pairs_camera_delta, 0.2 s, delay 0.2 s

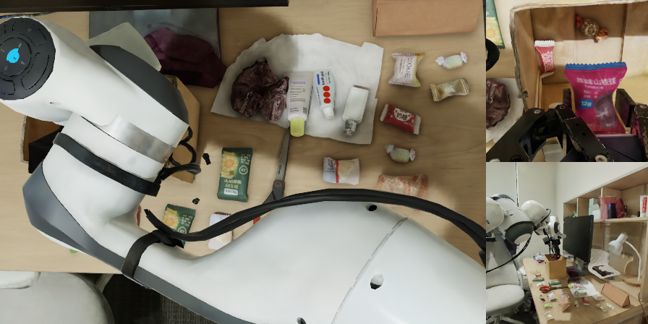R -170 -75 759, 4 3 100, -99 -13 5, 50. Camera 868, -15 -17 -97

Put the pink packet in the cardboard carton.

position x=+0 y=+0 z=+0 rotation rx=+0.1 ry=-0.1 rz=+0.1 grip=+16
